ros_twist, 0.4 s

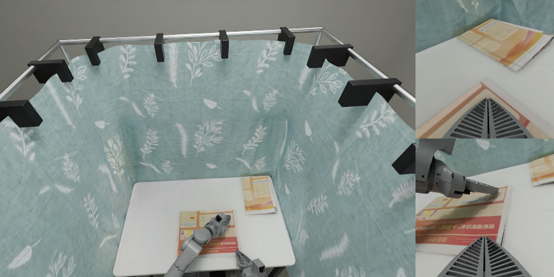R 320 -110 22, 82 36 -45, 25 -93 -29, 0. L 523 -89 18, 57 -55 -61, -72 -69 -6, 0. Camera -44 45 1291, 70 -3 -71, -6 -100 -2

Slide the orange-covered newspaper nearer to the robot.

right_twist: {linear: {x: -0.034, y: -0.033, z: -0.001}, angular: {x: 0.02, y: 0.00, z: -0.03}}
right_gripper: {position: 0.000}
left_twist: {linear: {x: -0.034, y: -0.033, z: 0.000}, angular: {x: 0.00, y: 0.00, z: 0.00}}
left_gripper: {position: 0.000}
